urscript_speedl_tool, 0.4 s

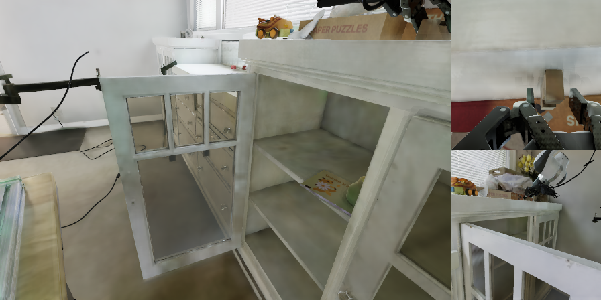R 334 -30 397, 74 63 24, -31 1 95, 44. Camera 377, 1 45 89, 100 -2 0

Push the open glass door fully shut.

speedl(in_tool([-0.004, 0.000, -0.024, 0.00, 0.00, 0.00]), a=5)
rq_move(128)
